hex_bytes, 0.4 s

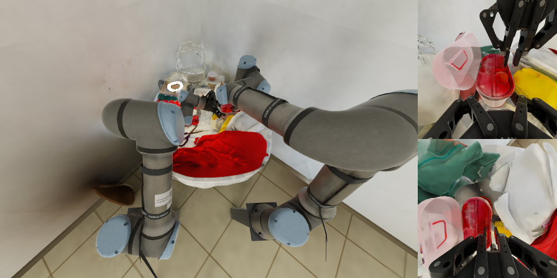R 177 650 554, 0 100 0, 5 0 -100, 22. L 125 710 589, 86 51 10, 12 -1 -99, 75. Camera 762, 2 89 46, 100 -3 0

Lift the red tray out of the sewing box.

80580085880B7FC7FFFFF80080080080080080096B
